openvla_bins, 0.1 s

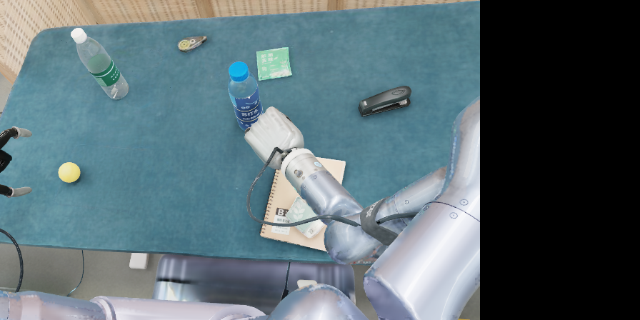R 73 -16 780, 11 39 91, -70 -63 35, 86, tips -26 80 127, -36 158 132, -33 84 76, -47 88 63, -61 83 52. L -422 6 784, 64 -2 77, 4 -100 -6, 96, tips 5 77 133, 17 163 142, 24 80 83, 42 84 81, 55 82 65. Camera 858, -16 -45 -88

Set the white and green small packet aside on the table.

131 133 130 129 128 128 250 128 128 128 128 128 128 128 128 128 128 128 128 128 128 128 128 128 128 128 128 128 255 128 128 128 128 128 128 128 128 128 128 128 128 128 128 128
